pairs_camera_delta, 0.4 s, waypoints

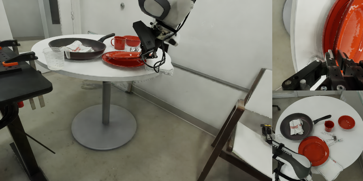R 30 -170 746, -40 42 81, -40 -88 26, 11. Camera 307, 13 -85 -51

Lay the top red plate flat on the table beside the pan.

position x=-7 y=-132 z=-57 rotation rx=-1.1 ry=-1.0 rz=+1.3 grip=-11
